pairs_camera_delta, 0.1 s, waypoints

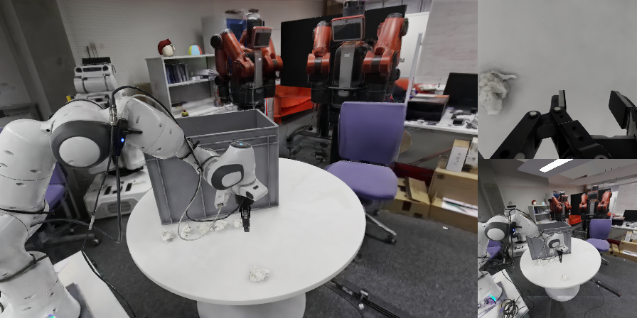R 30 256 967, 6 89 45, 1 -45 89, 51. Camera 745, -7 -91 -40

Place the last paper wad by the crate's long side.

position x=+12 y=+26 z=-48 rotation rx=-0.8 ry=+6.1 rz=+3.2 grip=-1
